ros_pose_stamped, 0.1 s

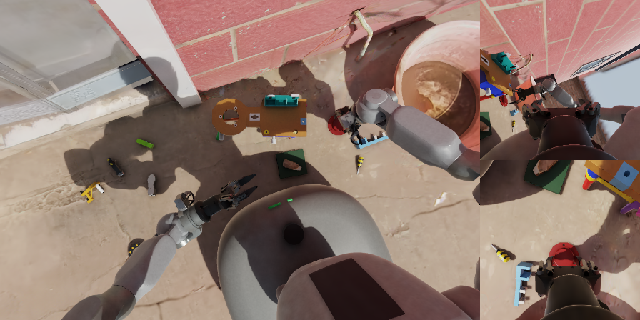R 382 -331 19, 0 0 -100, 98 21 0, 55. L 285 64 303, 21 -96 20, -33 13 94, 95. Camera 312 99 1142, 5 -2 -100, -32 -95 0
right_pose: {position: {x: 0.3816, y: -0.3310, z: 0.0185}, orientation: {x: -0.630, y: -0.777, z: 0.000, w: 0.001}}
right_gripper: {position: 0.0554}
left_pose: {position: {x: 0.2854, y: 0.0641, z: 0.3034}, orientation: {x: 0.631, y: -0.027, z: 0.196, w: 0.750}}
left_gripper: {position: 0.0948}

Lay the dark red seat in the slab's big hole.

right_pose: {position: {x: 0.3825, y: -0.3325, z: 0.0232}, orientation: {x: -0.630, y: -0.776, z: -0.001, w: -0.001}}
right_gripper: {position: 0.0143}
left_pose: {position: {x: 0.2853, y: 0.0640, z: 0.3032}, orientation: {x: 0.631, y: -0.027, z: 0.196, w: 0.751}}
left_gripper: {position: 0.0954}
